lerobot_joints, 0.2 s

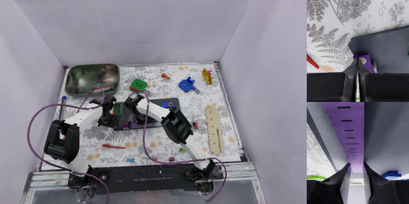R joints 47 136 109 -72 10 -51, 315 -52 18, 4 -23 -97, 99 15 0, 24. L joints -20 101 64 -54 1 -96, 270 168 33, -3 -1 -100, 97 -24 -3, 0. Camera -81 -27 966, 48 -3 -88, -4 -100 1
{"right_j1.pos": 47.0, "right_j2.pos": 136.0, "right_j3.pos": 109.5, "right_j4.pos": -72.0, "right_j5.pos": 10.1, "right_j6.pos": -50.7, "right_grip.pos": 26, "left_j1.pos": -20.1, "left_j2.pos": 101.2, "left_j3.pos": 63.6, "left_j4.pos": -53.8, "left_j5.pos": 0.7, "left_j6.pos": -95.6, "left_grip.pos": 0}

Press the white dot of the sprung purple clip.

{"right_j1.pos": 48.2, "right_j2.pos": 133.6, "right_j3.pos": 106.3, "right_j4.pos": -70.3, "right_j5.pos": 7.5, "right_j6.pos": -45.8, "right_grip.pos": 0, "left_j1.pos": -20.0, "left_j2.pos": 101.1, "left_j3.pos": 63.1, "left_j4.pos": -52.3, "left_j5.pos": 1.0, "left_j6.pos": -95.2, "left_grip.pos": 0}
